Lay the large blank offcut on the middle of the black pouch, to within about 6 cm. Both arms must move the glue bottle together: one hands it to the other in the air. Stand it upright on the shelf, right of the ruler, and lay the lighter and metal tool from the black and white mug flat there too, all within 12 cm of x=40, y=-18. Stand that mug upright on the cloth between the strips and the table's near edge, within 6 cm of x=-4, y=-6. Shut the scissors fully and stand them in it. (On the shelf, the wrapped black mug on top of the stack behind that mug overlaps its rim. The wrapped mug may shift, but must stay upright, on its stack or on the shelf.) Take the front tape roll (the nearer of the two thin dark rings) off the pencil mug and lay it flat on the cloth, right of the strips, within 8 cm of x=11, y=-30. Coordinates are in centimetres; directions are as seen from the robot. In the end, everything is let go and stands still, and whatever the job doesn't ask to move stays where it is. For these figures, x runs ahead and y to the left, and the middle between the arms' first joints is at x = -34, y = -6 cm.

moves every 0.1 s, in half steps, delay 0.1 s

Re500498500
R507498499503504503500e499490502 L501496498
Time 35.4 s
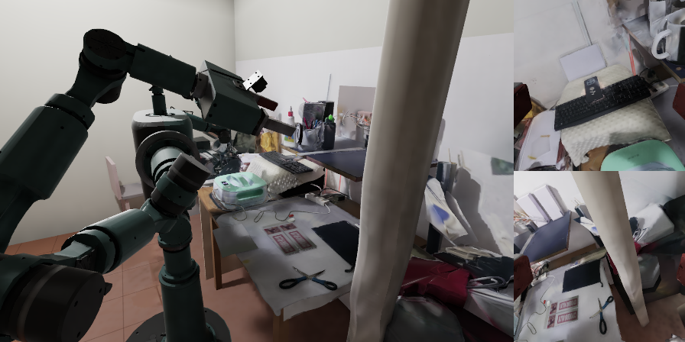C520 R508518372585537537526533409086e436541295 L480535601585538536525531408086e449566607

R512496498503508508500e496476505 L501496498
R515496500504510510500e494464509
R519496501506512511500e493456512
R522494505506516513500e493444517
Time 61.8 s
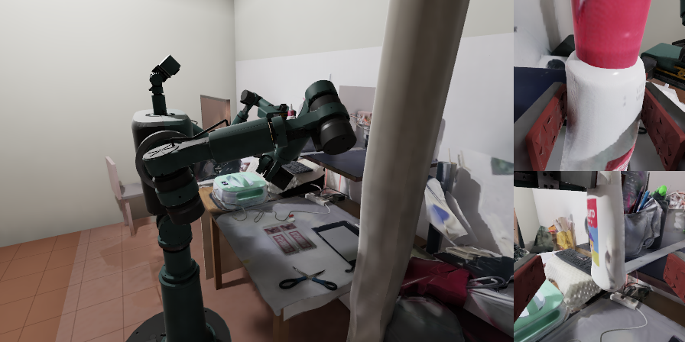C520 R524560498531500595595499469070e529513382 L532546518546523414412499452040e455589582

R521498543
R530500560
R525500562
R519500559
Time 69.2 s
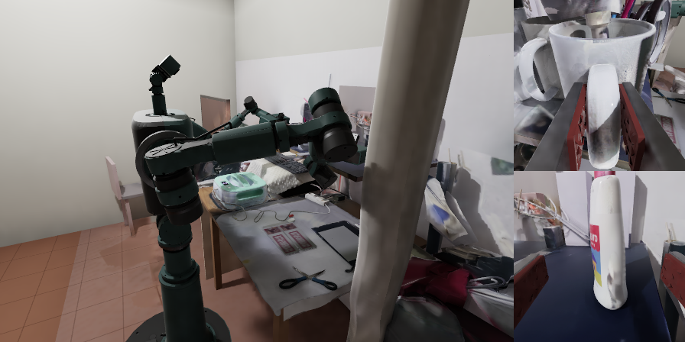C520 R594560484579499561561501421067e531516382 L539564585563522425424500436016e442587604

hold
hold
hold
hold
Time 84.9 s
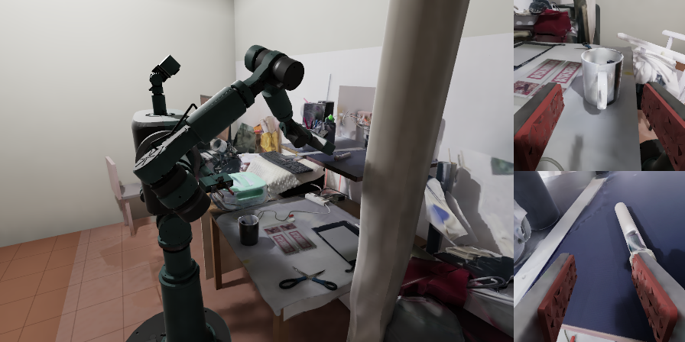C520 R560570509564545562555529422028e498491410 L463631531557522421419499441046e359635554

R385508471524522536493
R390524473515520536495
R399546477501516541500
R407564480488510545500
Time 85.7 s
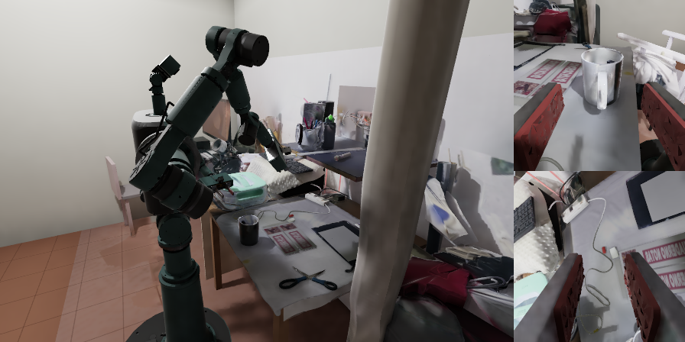C520 R525587500545576547518545412023e484485413 L463631531557522421419499441046e359635554

R441574487478502539500e622550491
R425596483470500548500
R419604480468502554500
R419604482468502554500
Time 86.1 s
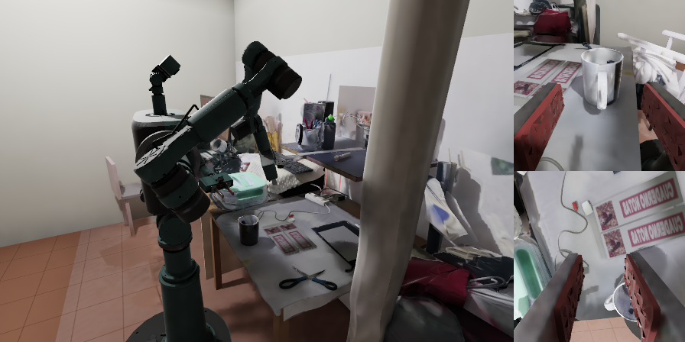C520 R509606497516594529506529404023e504499415 L463631531557522421419499441046e359635554

R422606486469502555500
R424608491471502555500
R434598493475502550500
R444586495479504546500
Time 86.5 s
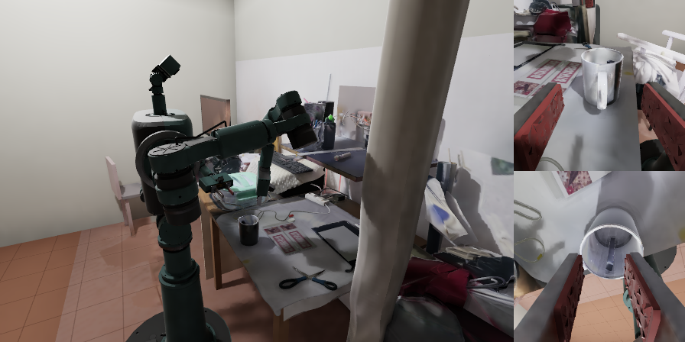C520 R495627494478597509498508400023e519525422 L463631531557522421419499441046e359635554

R465558497485504531500
R477534497491502518500e491532522
R489514500497500507500e490502515
R497504501
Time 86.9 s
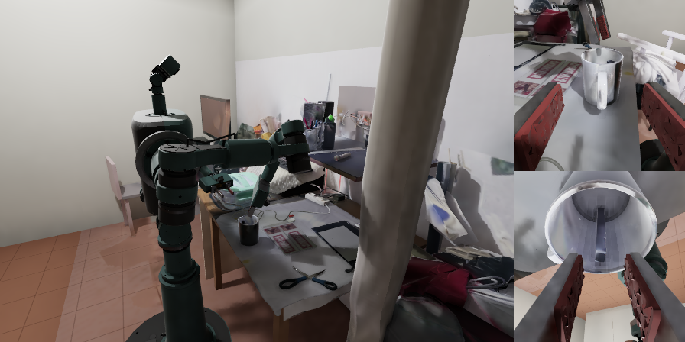C520 R489636494462593501496500400023e521539427 L463631531557522421419499441046e359635554

hold
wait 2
R497504501
R495508502
R490520504501498498500
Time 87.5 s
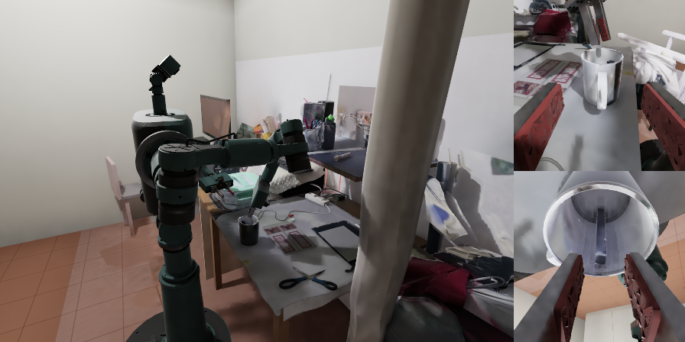C520 R488637494462593502496501400023e520539428 L463631531557522421419499441046e359635554

R483530504e484502517
R482536501e486506518
R483538500
R486532503
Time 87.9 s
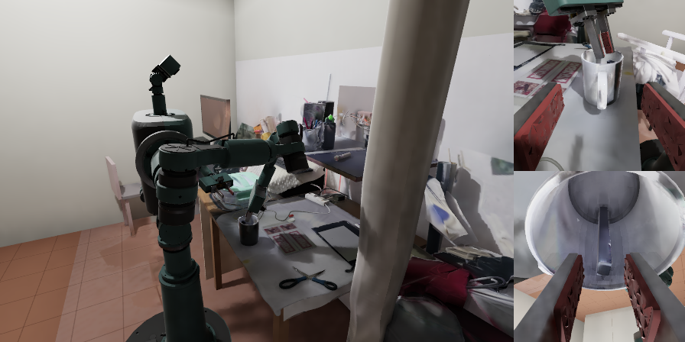C520 R485644495463593502497501400023e518541431 L463631531557522421419499441046e359635554

R488530502
R491520501
R496512500
R498506499500500500478
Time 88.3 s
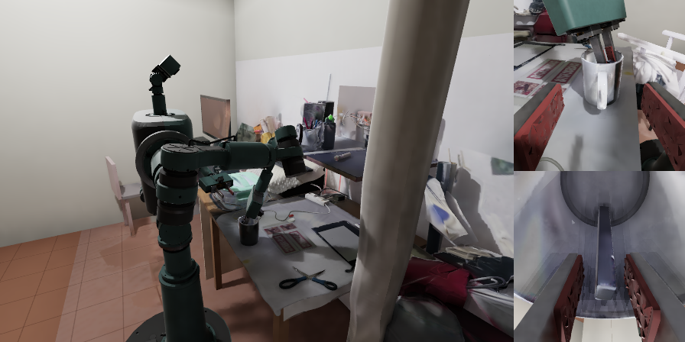C520 R483648495463593502497501400023e518544432 L463631531557522421419499441046e359635554

R498502499500500500478
R500500500500500500491
R500500500500500500491
R500500500500500500491
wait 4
R500484500
R500470500
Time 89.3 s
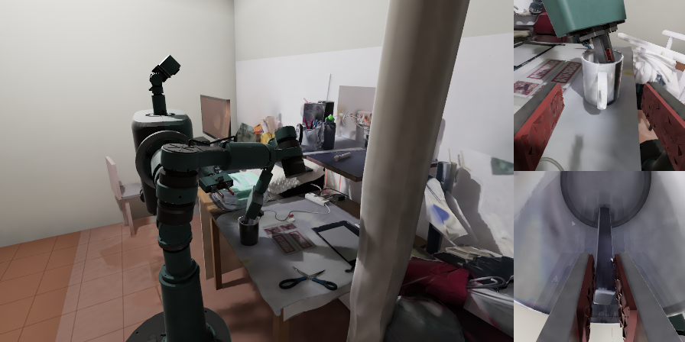C520 R483648495463593502497501400010e518542432 L463631531557522421419499441046e359635554

R500440500
R500412500
R502400501
R502396501
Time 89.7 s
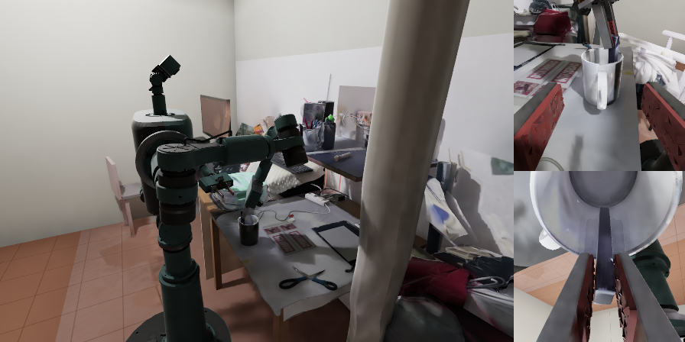C520 R482631495463593502498501400010e516531429 L463631531557522421419499441046e359635554

R524402495506488485491
R543412489514476471491e464392472
R564418485519466454491e448376464
R579422480523460443491
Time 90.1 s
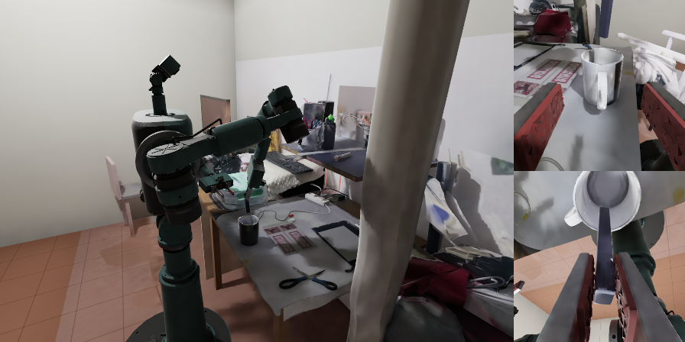C520 R490611493482598506515509401010e510512422 L463631531557522421419499441046e359635554

R586424479521458442491
R591424478518460440491
R595422478509464439491
R598422475505466439491
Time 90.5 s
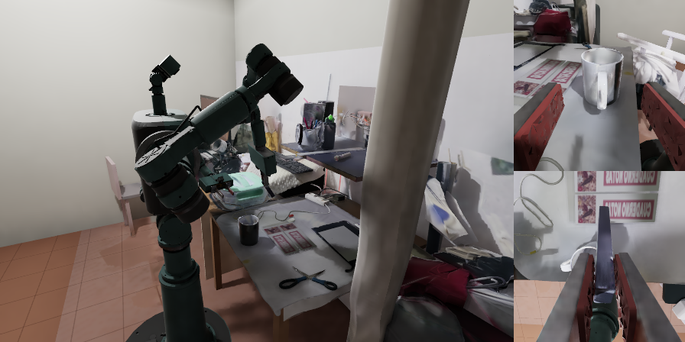C520 R510596488523595519548506412010e497491412 L463631531557522421419499441046e359635554

R600422476501468440491
R603422475499472439491
R603422475499472439491
R601422474496470440491
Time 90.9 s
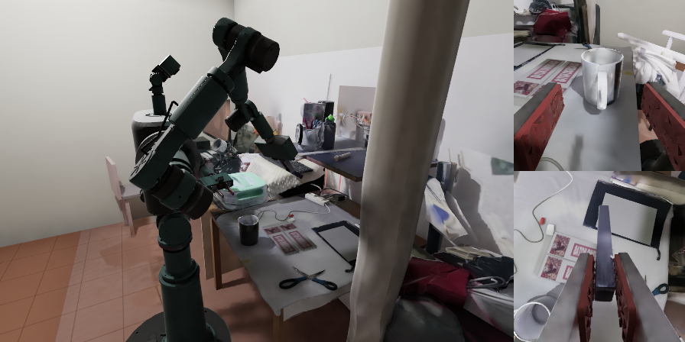C520 R533579483558576530564480426010e482481406 L463631531557522421419499441046e359635554

R604434484493472441491e444490505
R607446491492476445492e509506504
R614470507488478450492
R617488519486482455492
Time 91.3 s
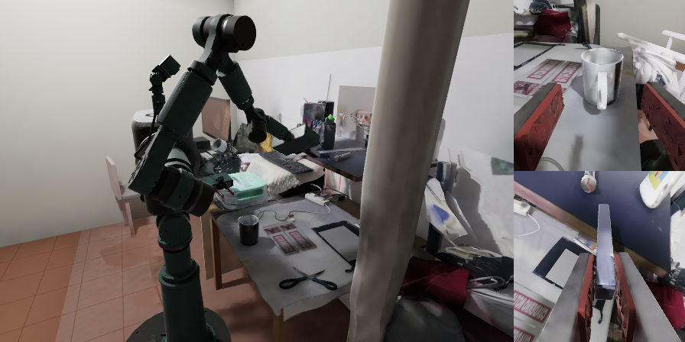C520 R557567482578548539562449440010e478481408 L463631531557522421419499441046e359635554

R612506528485488462492
R606516530486490466492
R573530527491494479492
R543542526497498492492
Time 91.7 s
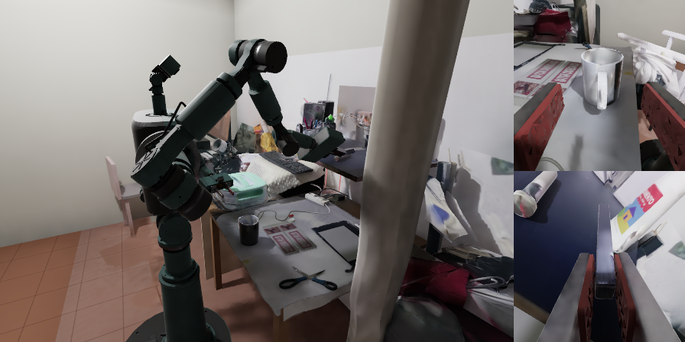C520 R579569487586531541550430449010e493491414 L463631531557522421419499441046e359635554

R529544520
R517542516
R508530507
R502520501
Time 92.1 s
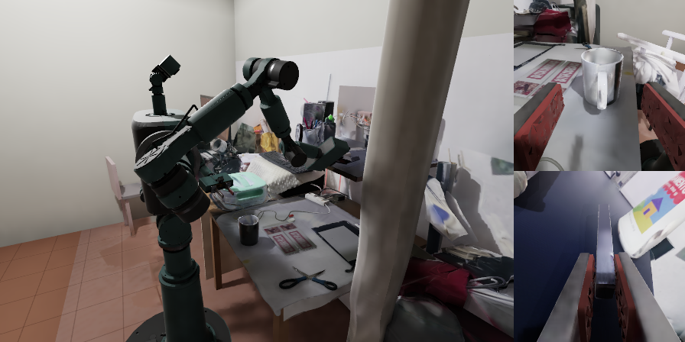C520 R583578491585532542551430450010e499498419 L463631531557522421419499441046e359635554

R499508502500500500514
R499500504
R492498510500500500508
R485498516
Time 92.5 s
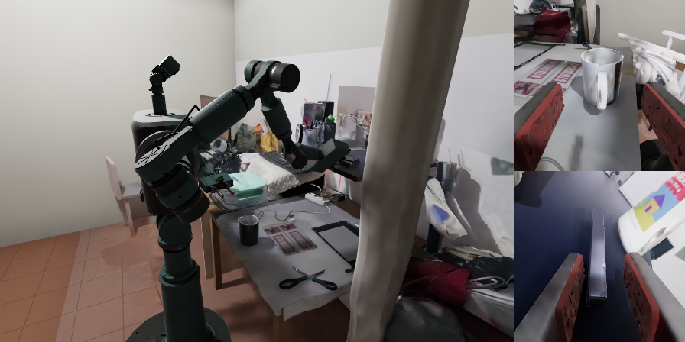C520 R583577491586530541549429449022e499499420 L463631531557522421419499441046e359635554

R485494516500500500509
R486492514500498500509
R490494509500498500506
R495496507
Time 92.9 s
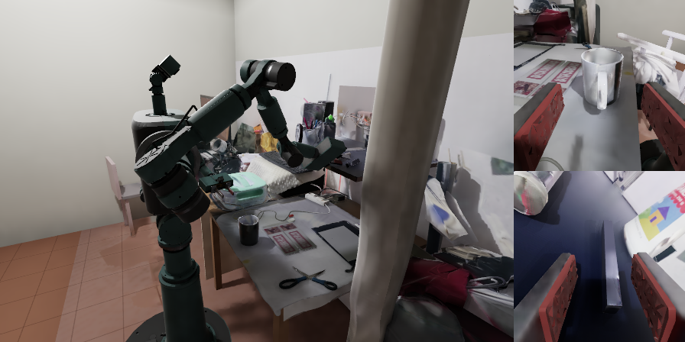C520 R580577494586530542550429450033e497498422 L463631531557522421419499441046e359635554

R497498503
hold
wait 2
R503500499506500507500
R503498499514500514500
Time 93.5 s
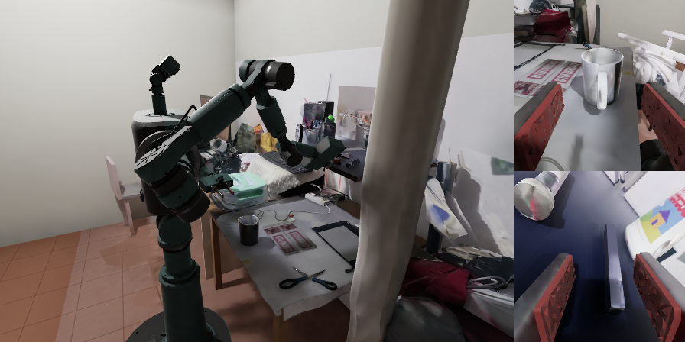C520 R579576495585532543551431449034e499498419 L463631531557522421419499441046e359635554

R504498495528500526500
R510496491539502537500
R518498492542502541500
R523502496542500541500
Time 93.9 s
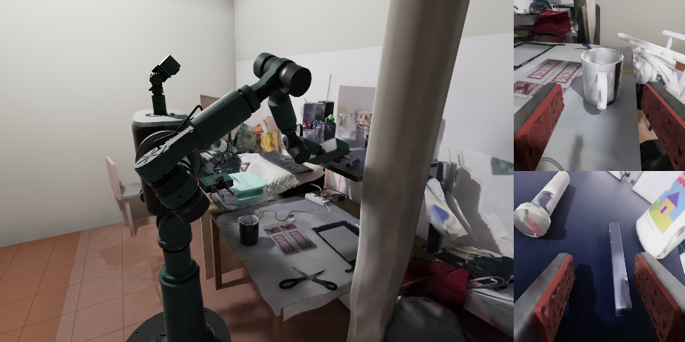C520 R581576495575540552565461435034e509499406 L463631531557522421419499441046e359635554

R528508500537500537494
R531510504534500533494
R514508508520500521500
R496502509506502507500
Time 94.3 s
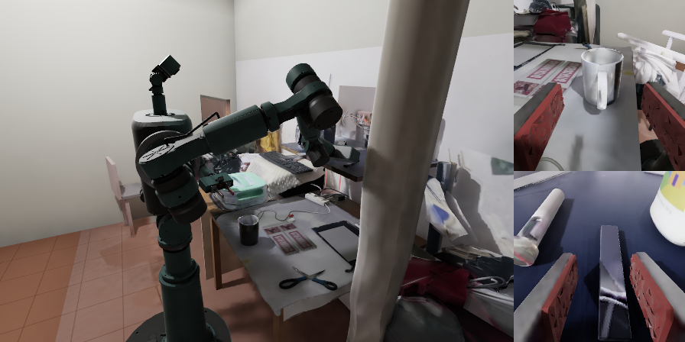C520 R587578495566543561570494429030e522505393 L463631531557522421419499441046e359635554

R490500513
R490500513
R494500509
R496500505
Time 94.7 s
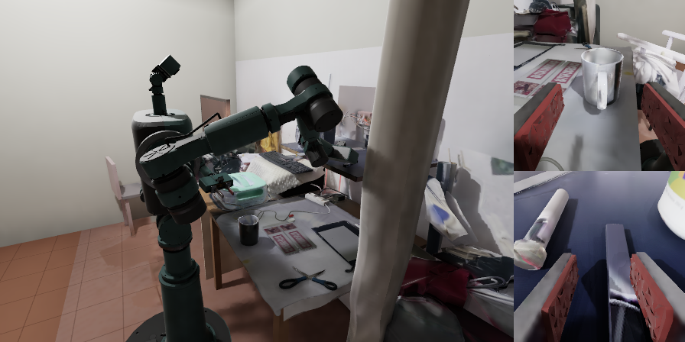C520 R584578498566543562570495429030e522506394 L463631531557522421419499441046e359635554

hold
hold
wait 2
R495486496
R490476492
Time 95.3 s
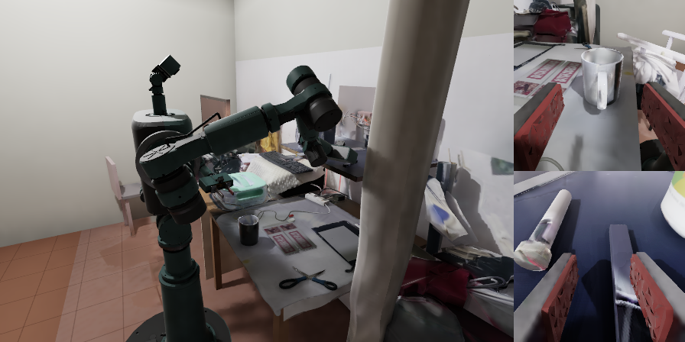C520 R583577498566543562570495429030e520504393 L463631531557522421419499441046e359635554

R475460481502502505500
R461446469504506510500
R440462450510520530500
R425484435515532547500
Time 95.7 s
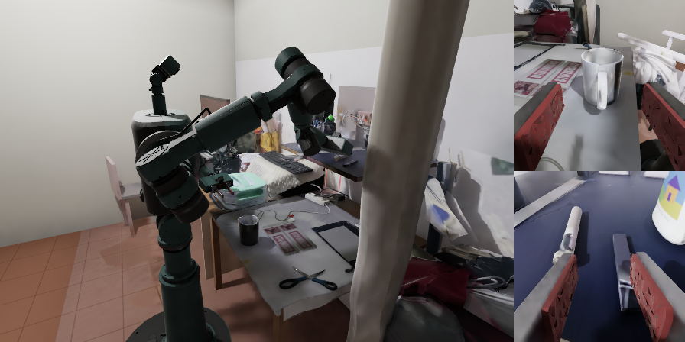C520 R574568491564549559565507424030e511494389 L463631531557522421419499441046e359635554

R419498428520538553500
R418506426521540556500
R430522428519544555500
R442536431516546552500
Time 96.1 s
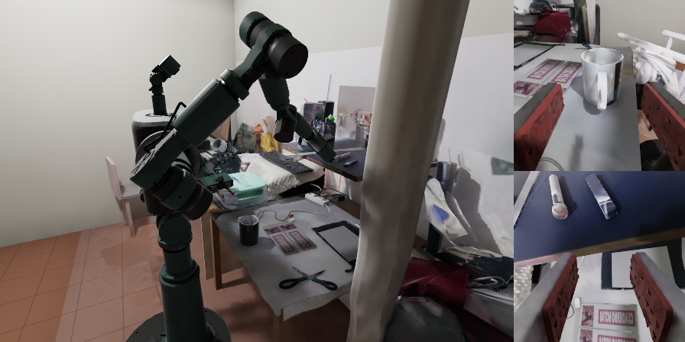C520 R557570475557566549528540413030e498482384 L463631531557522421419499441046e359635554

R457560435513552548513
R471578439510556545513
R481598441506556543517e546526508
R489608442504558543512e561538514
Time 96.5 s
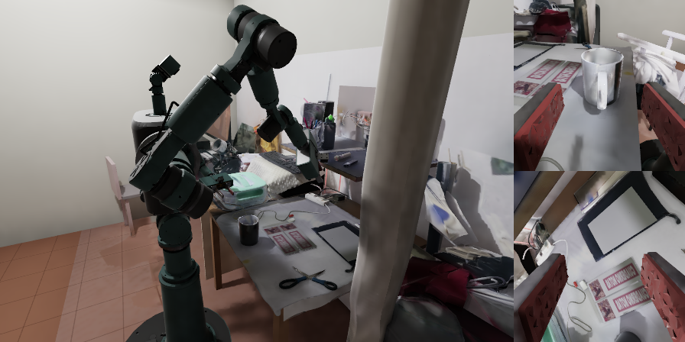C520 R550587461547582532476547415051e497482385 L463631531557522421419499441046e359635554

R491610442502560542515
R490610444502560542512
R491612447502560542516
R492612445502560542512
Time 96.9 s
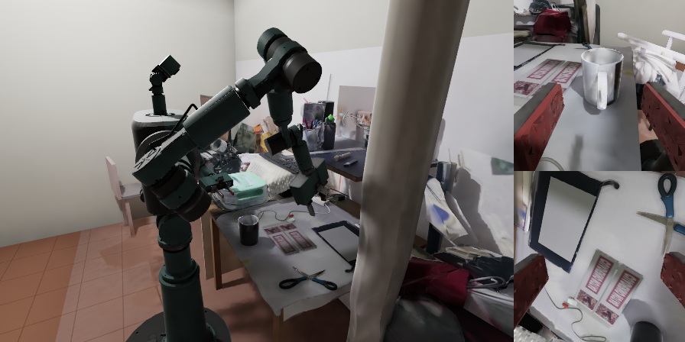C520 R548611449529594516428533439075e511493388 L463631531557522421419499441046e359635554

R489614452502560538511
R486614460499562534508
R484618474495562528500
R482620486493562523500
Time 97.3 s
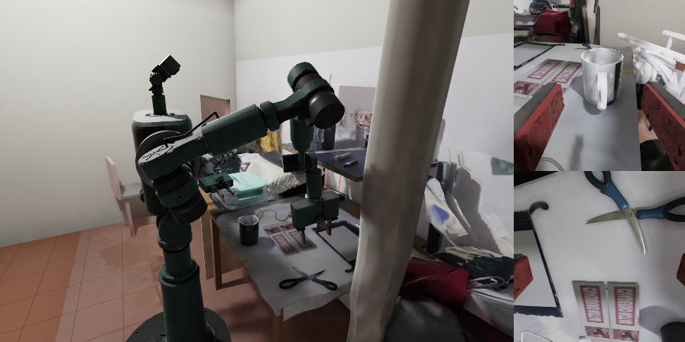C520 R546636441509599507402511483086e524509392 L463631531557522421419499441046e359635554

R484616491491552516500
R485610494492544514500
R490584498496522509500e524574521
R496562499e517554511
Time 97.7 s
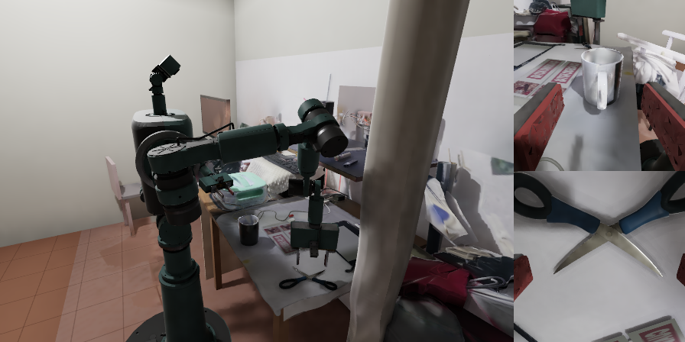C520 R543659439500600500401500514086e530524400 L463631531557522421419499441046e359635554

R499540497
R498524499
R500510500
hold
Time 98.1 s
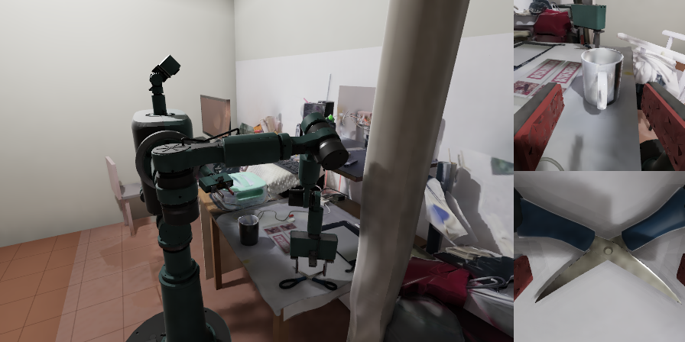C520 R543664440500600501401499514086e532530402 L463631531557522421419499441046e359635554

hold
hold
R500504500500502500500
R500506500
R500506500
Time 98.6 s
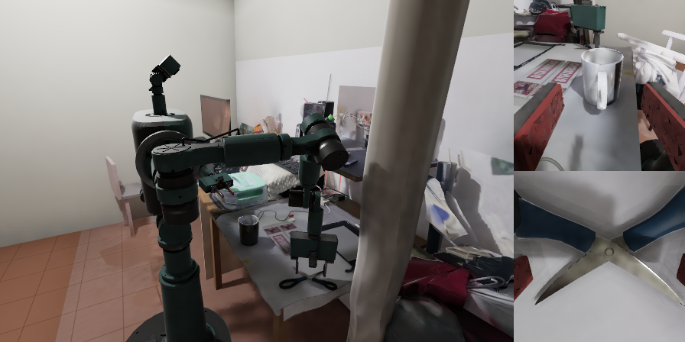C520 R543665440500600501401500514086e532531402 L463631531557522421419499441046e359635554

R500506500
R500506500
R500506500
R500506500
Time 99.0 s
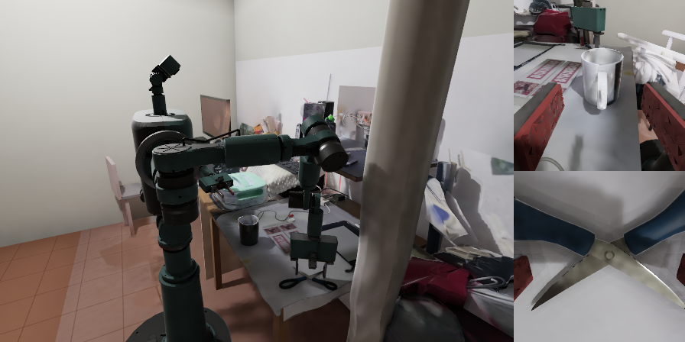C520 R543666440500600501401500515086e532532403 L463631531557522421419499441046e359635554

R500506500
R498506499
R498504499
R500504500
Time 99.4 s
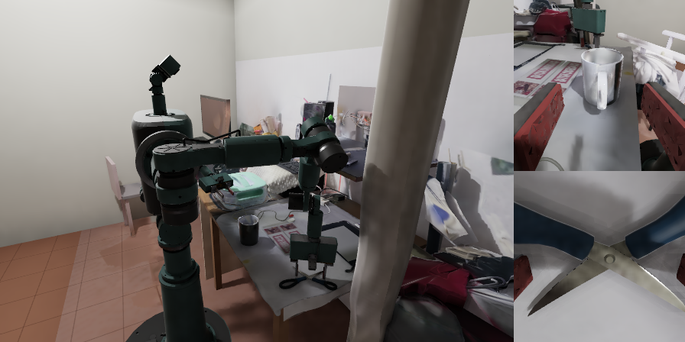C520 R543667440500600501401500515086e532533403 L463631531557522421419499441046e359635554

R500504500
R500504500
hold
R500504500
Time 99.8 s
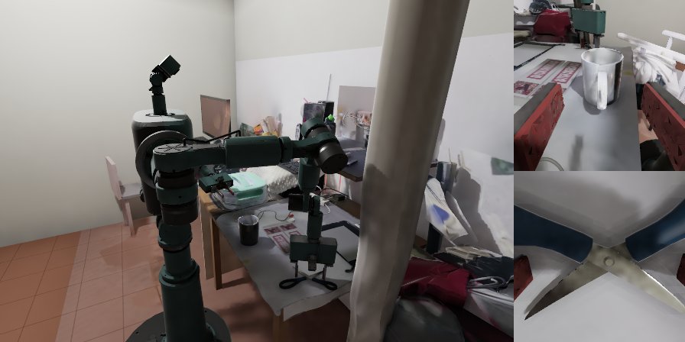C520 R543668440500600501401500515086e532534403 L463631531557522421419499441046e359635554

R500504500
R500504500
R500500500
R500500500
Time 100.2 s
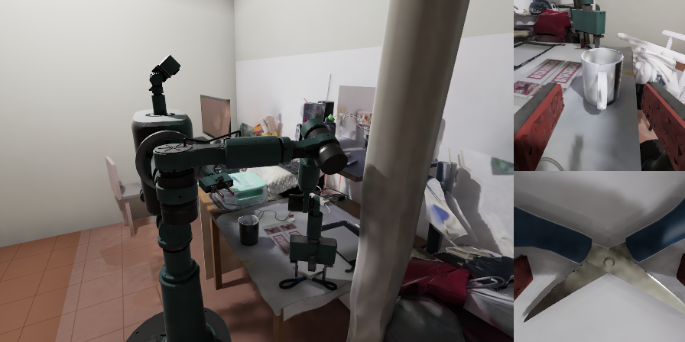C520 R543668440500600501401500516086e532534404 L463631531557522421419499441046e359635554

R500500500
R500496500
R498496499
hold
R500498500
R500496500
R500496500500500500460
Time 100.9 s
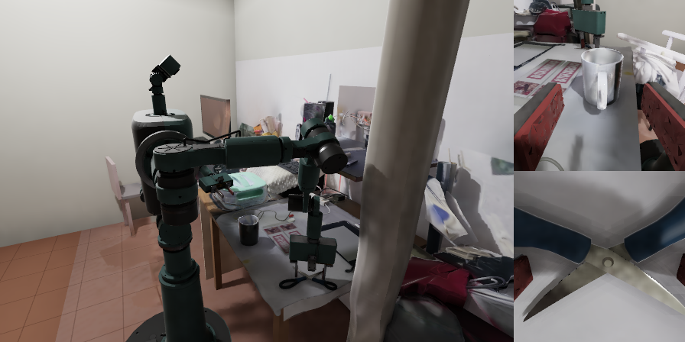C520 R543668440500600501401500515086e532533404 L463631531557522421419499441046e359635554

R500498500500500500460
R500500500500500500460
R500500500500500500460
R500500500500500500460
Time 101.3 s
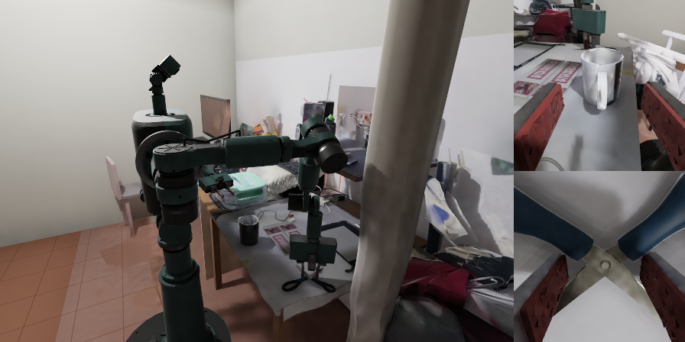C520 R543668440500600501401500515026e532533403 L463631531557522421419499441046e359635554

R500500500500500500475
R500500500500500500487
R500500500500500500487
R500500500500500500487
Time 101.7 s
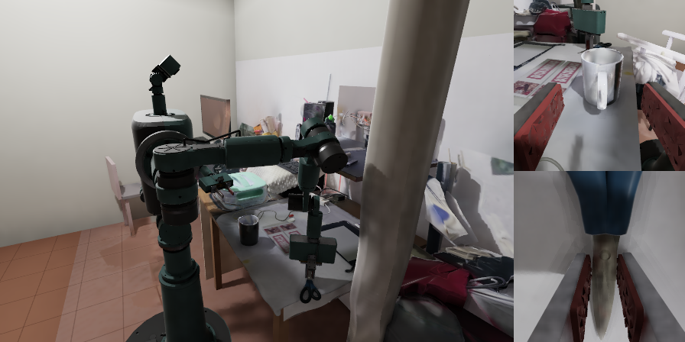C520 R543668440500600501401500515014e532533403 L463631531557522421419499441046e359635554

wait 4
R500500500500500500540
R500500500500500500540
R500500500500500500534
R500500500500500500516
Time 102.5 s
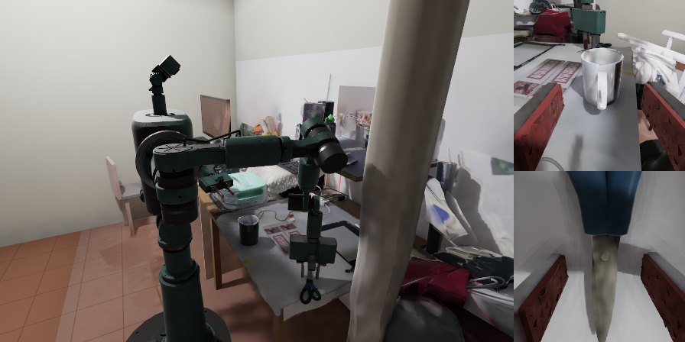C520 R543668440500600501401500515057e532533403 L463631531557522421419499441046e359635554

hold
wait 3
R499500491
R498500484
R497500471
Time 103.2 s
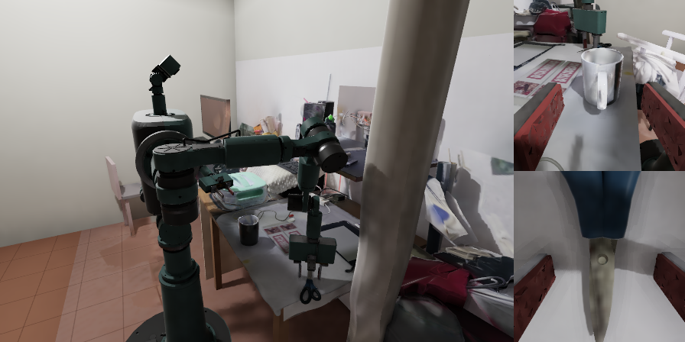C520 R542668438500600501401500514058e532532403 L463631531557522421419499441046e359635554

R498500456
R496502455
R497502460
R498500473
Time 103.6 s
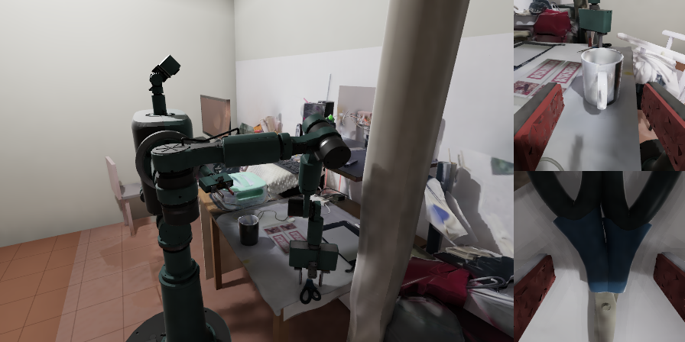C520 R542668429500600501401500514058e532530400 L463631531557522421419499441046e359635554

R500500485
R499500491500500500460
R499500497500500500460
R500500500500500500460
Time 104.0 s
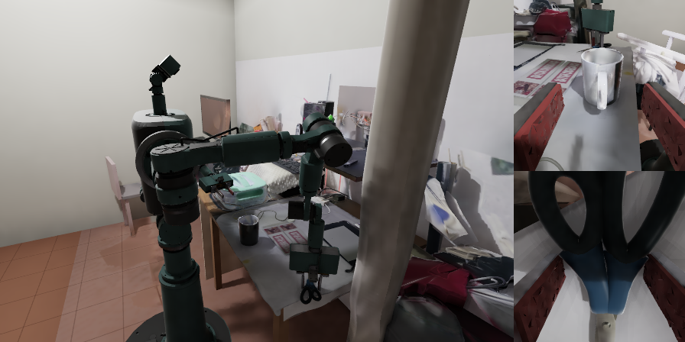C520 R542668427500600501401500514046e532529399 L463631531557522421419499441046e359635554

R500500500500500500460
R500500500500502500460
hold
hold
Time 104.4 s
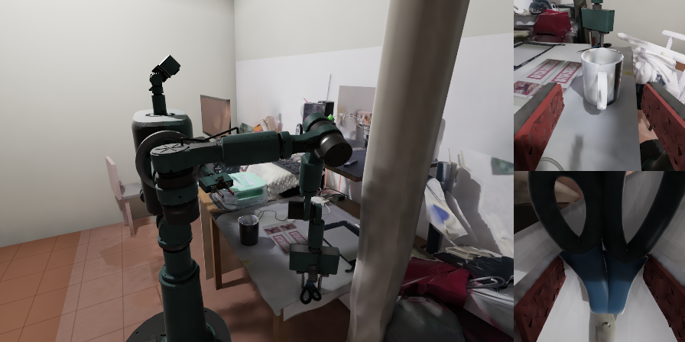C520 R542668427500600501401500514046e532529398 L463631531557522421419499441046e359635554

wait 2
R504482501498490499490
R506466502498480499490
R509438510494460498490
R511416515491442494490
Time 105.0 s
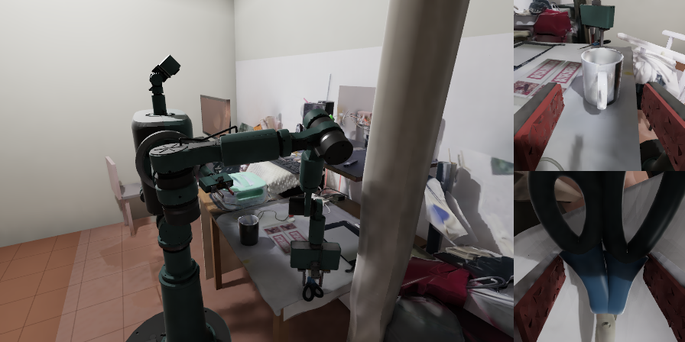C520 R543661427501600497400501497046e530524397 L463631531557522421419499441046e359635554

R509418532488438487490
R504430543486434481490
R501438552486432477490
R502440555484434474490
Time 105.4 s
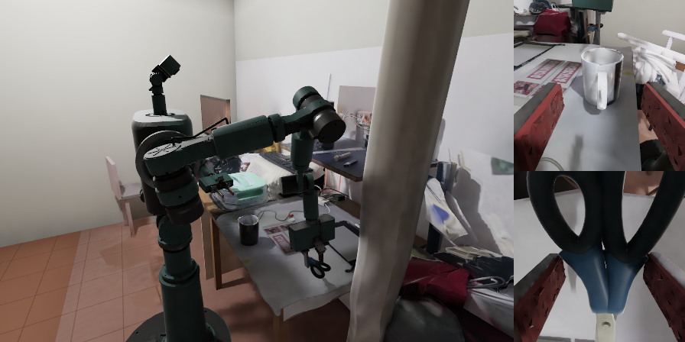C520 R544645435517598492415510449046e523513402 L463631531557522421419499441046e359635554

R499442556484432474490
R499442556484432474490
R492442557486432475490e439460540
R488444558487432473490e437460533
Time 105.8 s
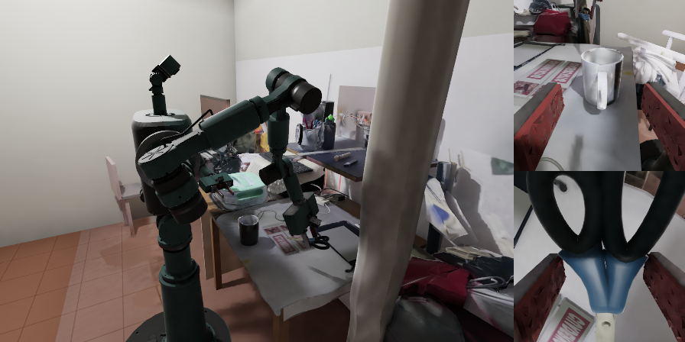C520 R543632448539592496455515412046e509503414 L463631531557522421419499441046e359635554

R481448557490432472490
R475448557492432471490
R469450556495432470490
R462454556497432471490
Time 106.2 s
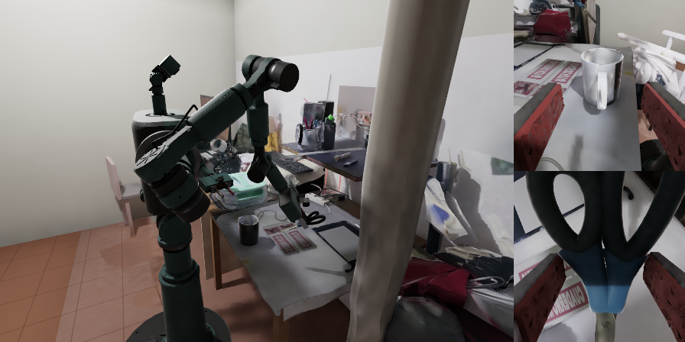C520 R538621461556581516509514401045e498496418 L463631531557522421419499441046e359635554

R453456557499432471490
R446458558502432473490
R442462559507434473490
R440468558510436474490
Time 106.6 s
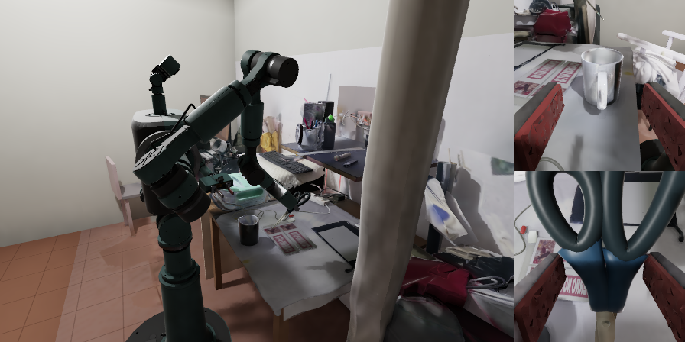C520 R526611474556567548560507420045e500496415 L463631531557522421419499441046e359635554

R434476557518436477490
R430480556522436479490
R424490554528438483490
R419496556533438487490
